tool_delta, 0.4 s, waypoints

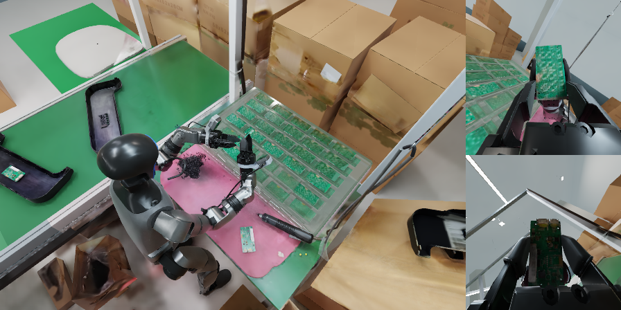R 46 729 562, -3 -78 63, 32 58 75, 47. L 9 752 559, 95 -13 -29, -32 -52 -79, 47. Camera 1000, 0 83 56, 100 0 0

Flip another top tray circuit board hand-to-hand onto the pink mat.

R500500499500500500491 L499501500500500499521
